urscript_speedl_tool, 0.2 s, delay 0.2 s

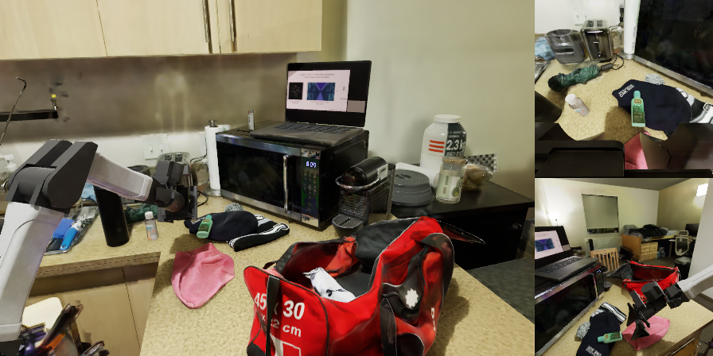R -276 450 896, -1 53 85, 100 -1 3, 65. Camera 561, -1 34 94, 100 4 0

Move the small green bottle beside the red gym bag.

speedl(in_tool([0.009, 0.058, 0.012, -0.11, -0.08, -0.01]), a=5)
rq_move(32)
